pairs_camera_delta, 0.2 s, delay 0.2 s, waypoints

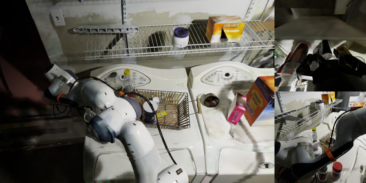R -308 84 1304, 41 59 70, -5 -75 66, 64. Camera 1102, 1 -66 -76

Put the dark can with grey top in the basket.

position x=+6 y=+3 z=+4 rotation rx=+0.1 ry=-1.0 rz=+0.8 grip=+1
